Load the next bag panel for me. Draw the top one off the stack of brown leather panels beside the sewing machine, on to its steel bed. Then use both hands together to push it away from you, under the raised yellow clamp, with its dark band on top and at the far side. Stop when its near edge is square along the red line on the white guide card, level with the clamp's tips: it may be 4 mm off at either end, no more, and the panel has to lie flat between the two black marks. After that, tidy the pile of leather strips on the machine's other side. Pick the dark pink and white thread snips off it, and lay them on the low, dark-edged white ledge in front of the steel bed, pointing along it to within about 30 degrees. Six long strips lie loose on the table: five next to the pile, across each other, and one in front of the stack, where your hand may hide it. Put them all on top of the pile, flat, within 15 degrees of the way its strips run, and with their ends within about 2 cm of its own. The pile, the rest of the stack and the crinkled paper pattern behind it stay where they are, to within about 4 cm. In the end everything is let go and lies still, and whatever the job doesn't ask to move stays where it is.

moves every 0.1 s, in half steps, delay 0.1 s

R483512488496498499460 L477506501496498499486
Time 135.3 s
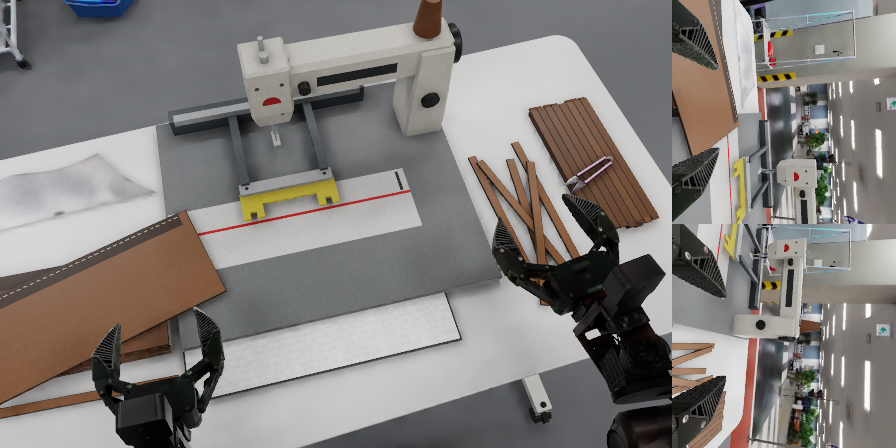C562 R562675357466507594594496534095e595655212 L437684321475513596597505524094e481654179

R463522478490496497460 L453512502495494496486
R451530470489496496460e530492490 L439510502495492496488e446502504
R451526470490496497460e543492497 L441512503493492496494e433500500
R447530467489492496460 L444516504490494497500
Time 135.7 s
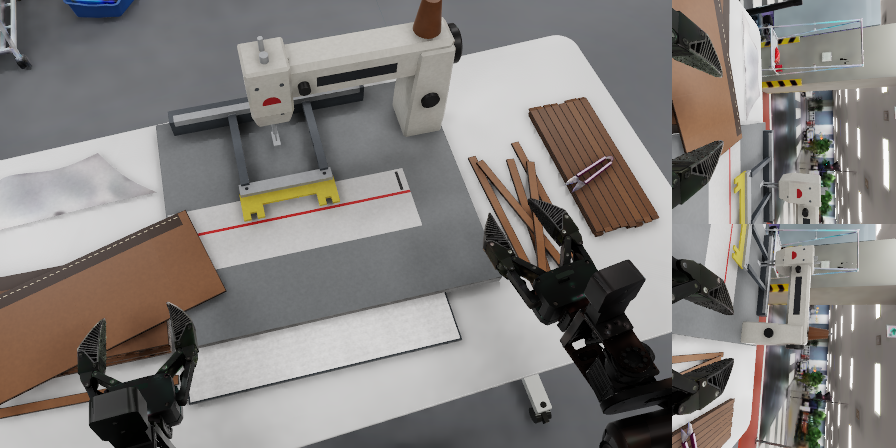C562 R556679354465513593593496535054e597654211 L428687321472518594596502528081e476654180

R447528467488492498460 L446514506493494496500
R451526470490494497463e529496503 L438512504493492496500e445496508
R453528471490496497477e537496509 L439512502493492496500e433492507
R447530467489492496491 L443514503492494498500
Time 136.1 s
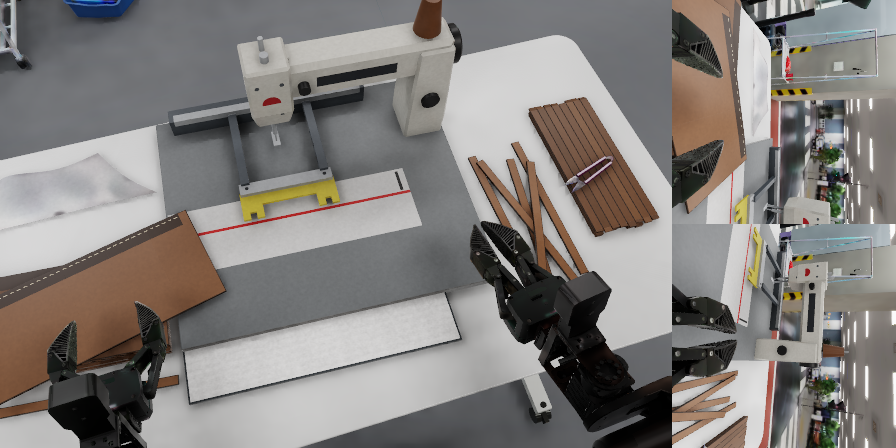C562 R547685348463521590592497539004e602653210 L417690321468524592594500533080e466654182

R447526469490492497500 L446518504492494498500
R453524471490494497500e522498515 L439514502492494498500e457496516
R453528471488496498500e529500522 L439512502493492496500e454494515
R448524471490492497500 L436512503493492496500
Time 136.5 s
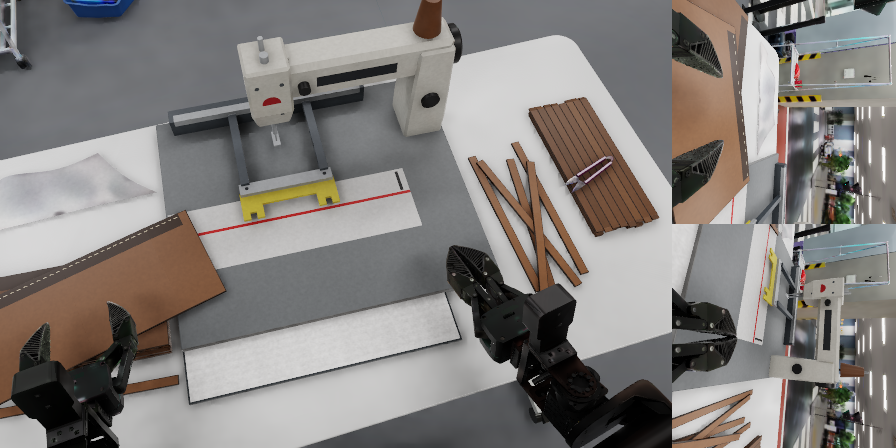C562 R538692342460529587591498542000e605653212 L406693322465530589593500537080e458653185

R446522471490492497500 L440514504493492496500
R450524472490494497500e510504522 L438512504492492498500
R449522474492496498500e512504529 L441512503493494496500
R449524474490494497500 L439512502493492496500
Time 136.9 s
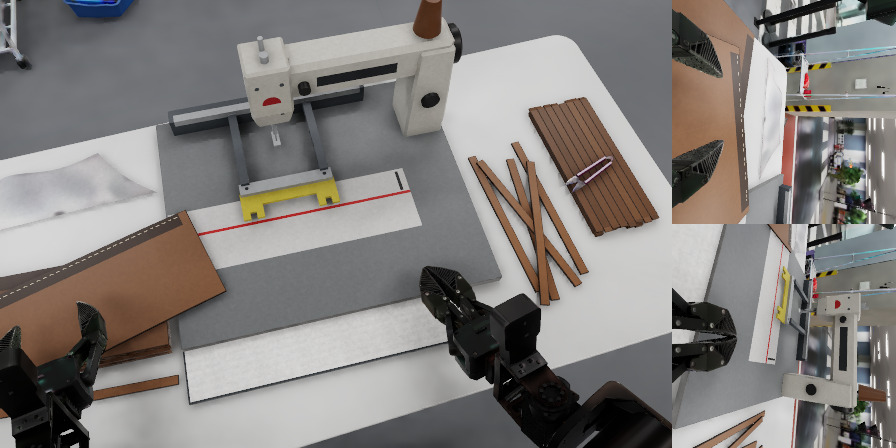C562 R529697336458536583589499546000e607653215 L395696322462536585591499542080e452653189

R448526471489494496500 L437512501493492496500
R469512484494496498500 L461504503497496497500
R487500496e520500525 L465504504498496499500
Re527498527 L466510502496496499500
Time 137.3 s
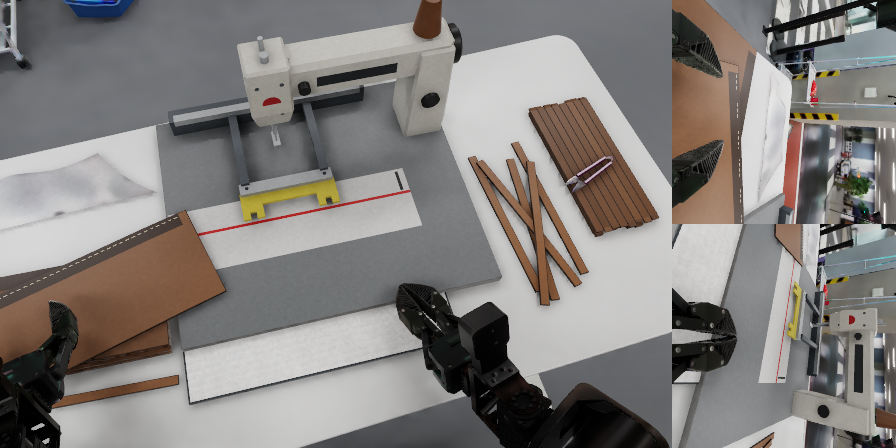C562 R522701332456542580588501548000e606654217 L385698322459540582589498545080e448653193

R497496501 L464508501495496496500
R494498500 L477502501
R496498501 L479500502498496499500
Re516498517 L480504502
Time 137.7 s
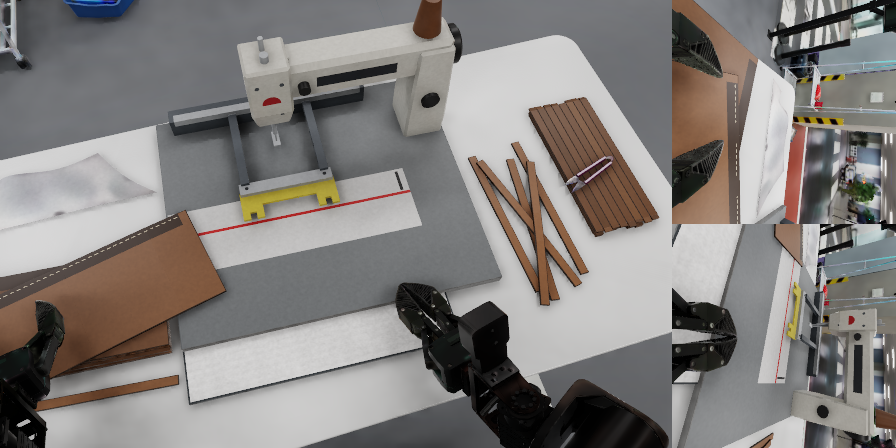C562 R522701332456541580587500549000e609654220 L380700323458543580588498547080e446652196

Re519498520 L479502502498498499500
L481502500
L481502500498498499500
L483504501499496497500
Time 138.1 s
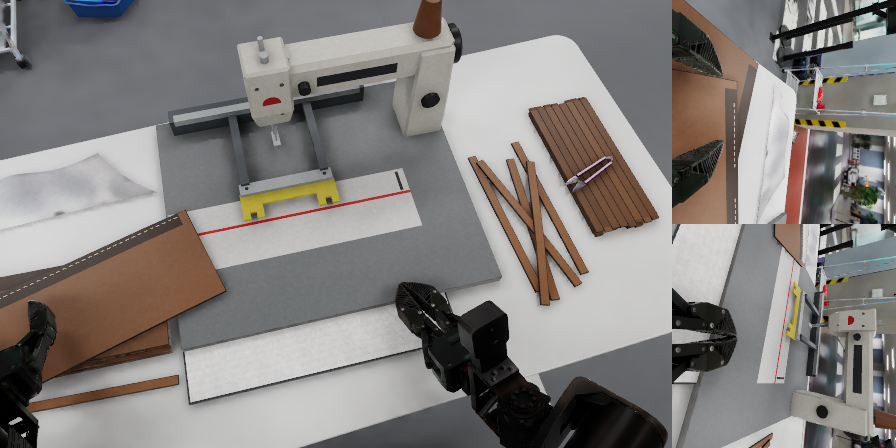C562 R522701332456541580587500549000e611654222 L377701323457544579588498548080e444652198

L483502501
L487502500
Re513498512 L494500500
Re511498512 L497498501
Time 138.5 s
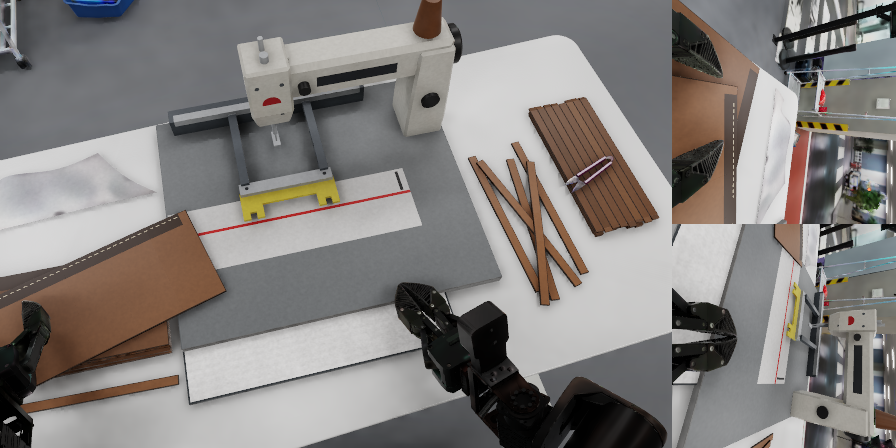C562 R521701332456541580587500549000e611654223 L375702323457545578587497550080e444652199

L497496501
L497496501
L497496501
hold
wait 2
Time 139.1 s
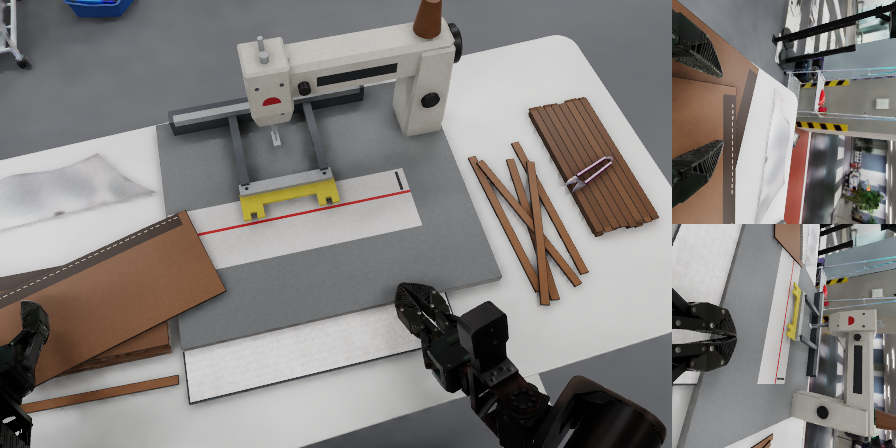C562 R521701332456541579587500549000e612653224 L374702323457545578587497550080e444652199

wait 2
R503508499 L499510497
R503514497 L499516496
R504518495500502500500 L500522494
R502518494 L503520497
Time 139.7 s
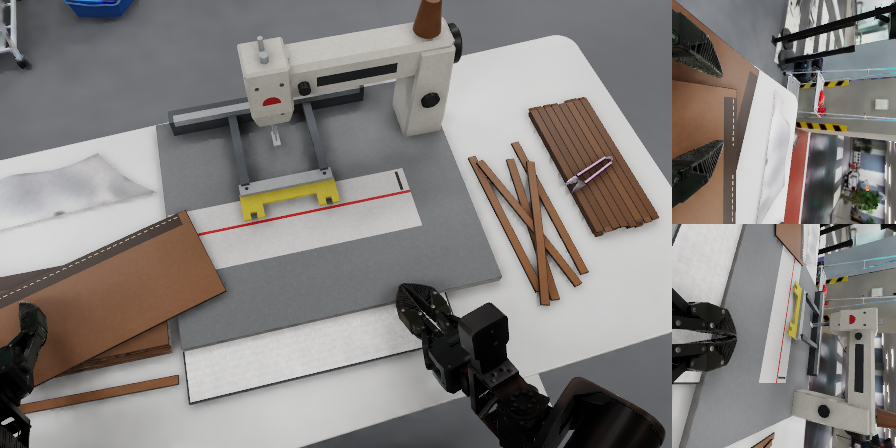C562 R522702332456541580588500548000e612653224 L373703322456545578587498550080e444652200

R500516492 L503516497
R500516494 L504516499
R499516496e504500508 L504518501
R499516496e505500510 L506518500
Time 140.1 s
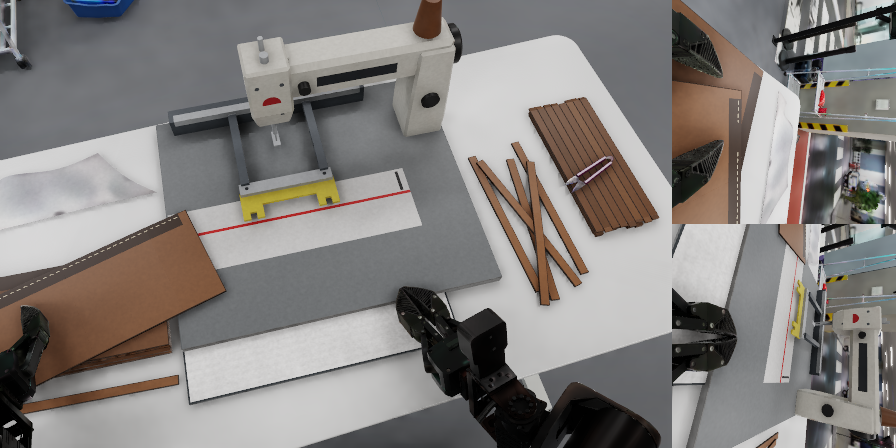C562 R522705332456541580588500548000e612653224 L373705322456545578587498550080e444652200

R501508498 L504510501
R501508496 L504510499
R501508496 L504508499
R501508496 L505508497
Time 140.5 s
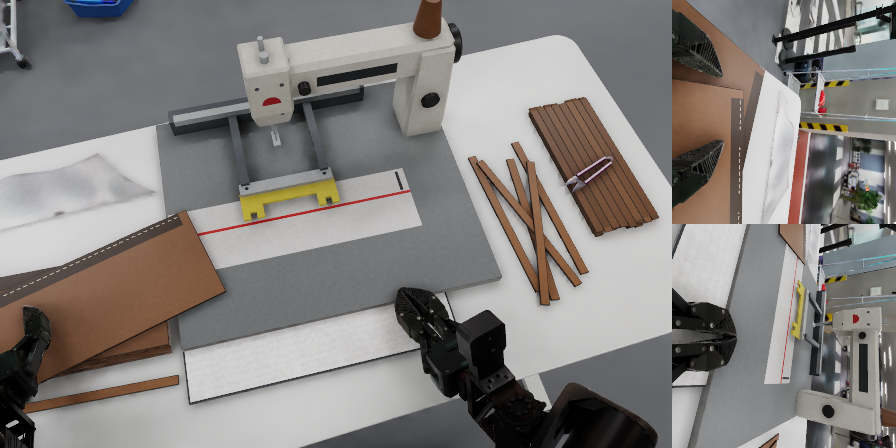C562 R522705332456540580588500548000e612653225 L373706322456544578587497550080e444652201

R501508496 L505508497
R501508496 L505508497
R501508496 L504508499
R501506496 L504508499
R501506498 L504506499
R501506498 L504506499
R501506498 L503506499
R501506496 L503506499
R501506496 L503506499
R501506496 L503506499
R501506496 L503506499
R501506498 L503504499
R501506496 L503504499
R501506496 L503506499
R501500496 L505498497502502492500
R502494494 L506492495505502485500
R502494494 L500492494503500490500
R501496496 L494494494
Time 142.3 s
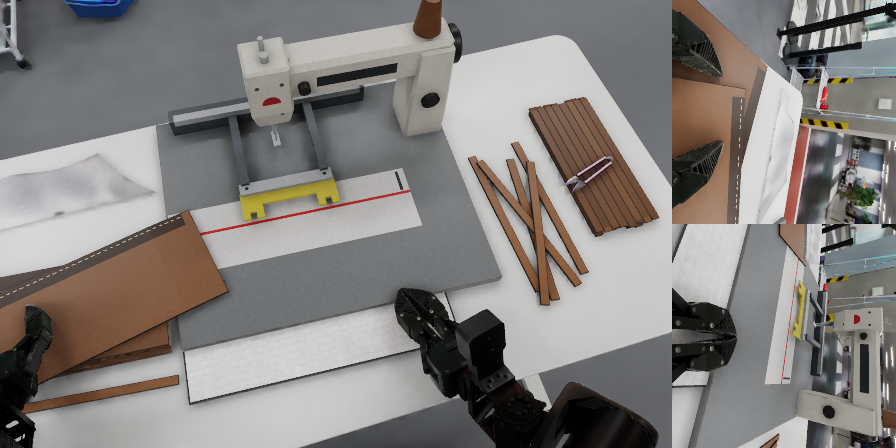C562 R522705332456541580588500548000e612653225 L375706322460545580587491549081e444652200

R501496498 L495496496
R500496500 L494496498
R500496500 L494496498
R500496500 L494496498
R500496500 L494496498
R500496500 L496496499
R501496503 L496496499
R501496503
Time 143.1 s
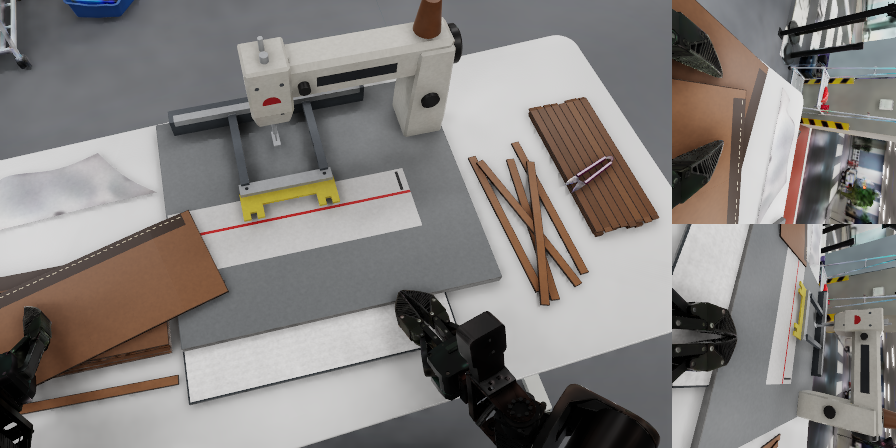C562 R522705331456541580588500548000e613653224 L374706322460546579587491549081e444652200

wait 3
L504502501
L510508503502502501500
L511506505
L513508504
L519506508
L527506513
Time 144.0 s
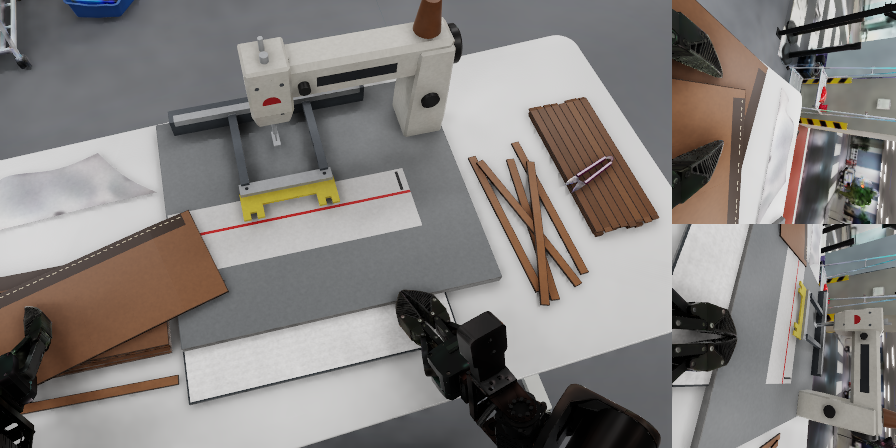C562 R522705331456541580588500548000e613653224 L375706322460544580587491549081e445652200

L544506520498504499500
L557504524
L565504528501506498500
L565504528501508498500
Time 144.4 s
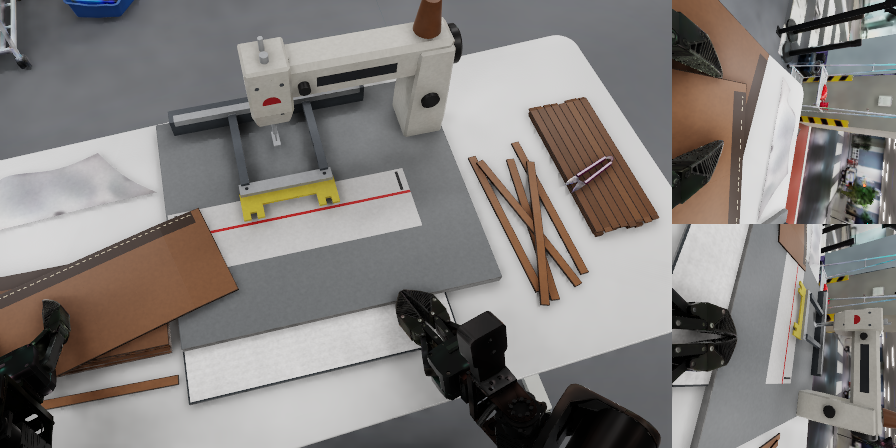C562 R522705331456541580588500548000e613653224 L382706325460545580587492548081e447653200

L561504525501506498500
L563506526501506498500
L563504526501506498500
L561504525499506497500
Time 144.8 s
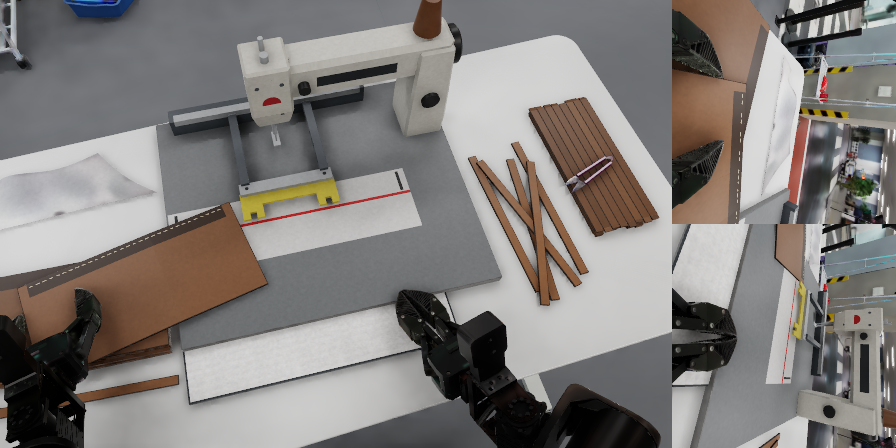C562 R522705331456541580588500548000e613653224 L392706330463544582589492545081e450655201

L563504528499508497500
L565504528501508498500
L565502526500508500500e501500504
L565502526501508498500e497500503
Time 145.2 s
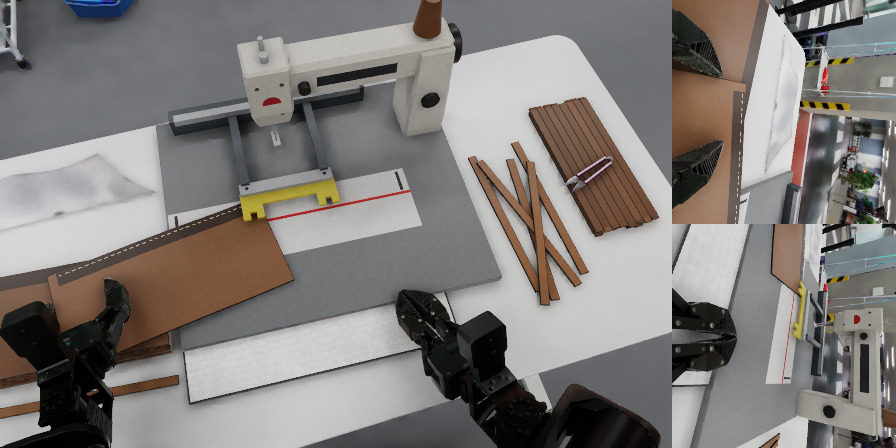C562 R522705331456541580588500548000e613653224 L402706335466545583590492542081e452656202

L565502526501510498500
L563502526501508498500
L563502526498508499500
L565504526498510499500
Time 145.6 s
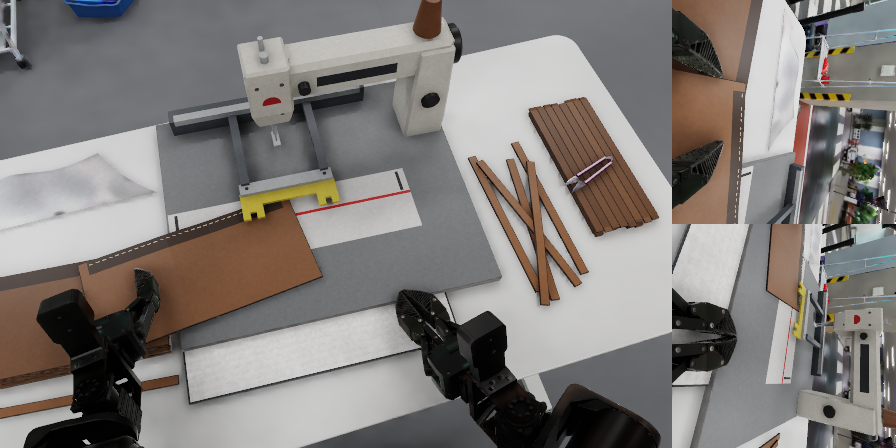C562 R522705331456541580588500548000e613653224 L413706339470545584592492538081e453656203

L563502526501510498500
L563502526501510498500e495500511
L563504526501510498500e492498512
L564506524500512500500
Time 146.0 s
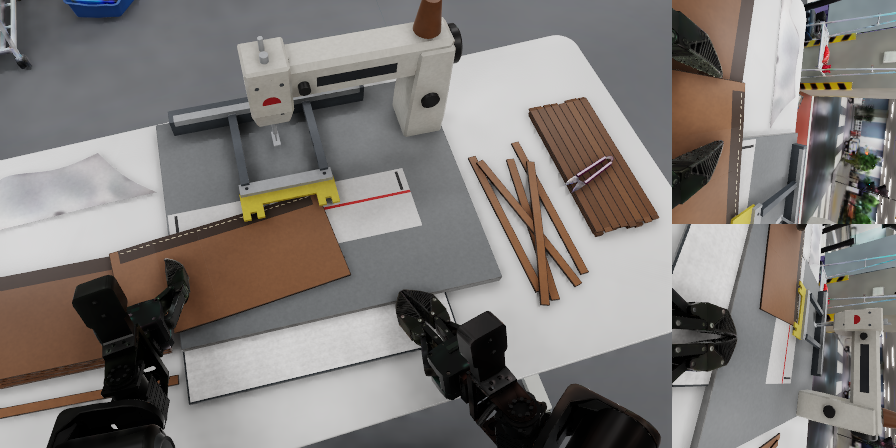C562 R522705331456541580588500548000e613653224 L424705344475545586594491532081e453656205

L560506523500510500500
L560504523499510497500
L562506523499512497500
L562504521499512497500
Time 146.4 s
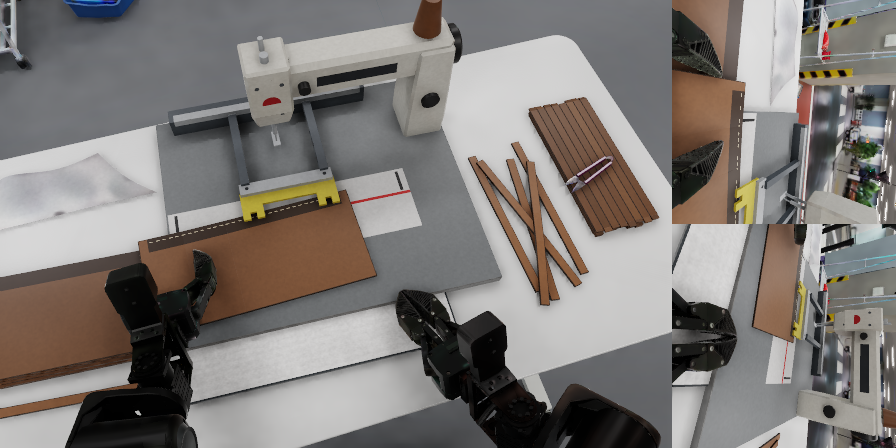C562 R522705331456541580588500548000e613653224 L434705348480545587596492526081e454656208

L555510517501508498500
L546516512e498500512
L550516509e498500512
L556516507
